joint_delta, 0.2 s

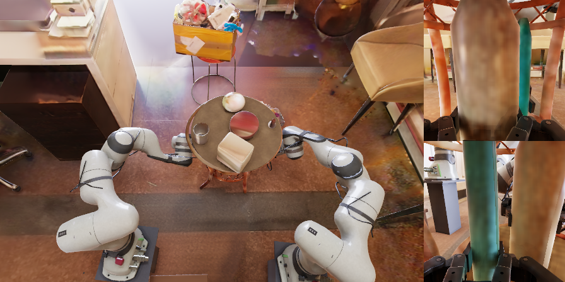R joints 146 -85 -138 -85 23 111 -138, 518 -129 306, -34 93 -15, 94 34 0, 34. L joints -156 -93 126 -87 -51 141 149, 570 -65 330, 3 -100 -3, -100 -3 1, 65. Camera -121 15 1568, 50 3 -86, 10 -99 2

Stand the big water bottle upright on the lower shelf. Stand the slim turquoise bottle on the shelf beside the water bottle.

R500502500498500502496524 L500502500498501504503523
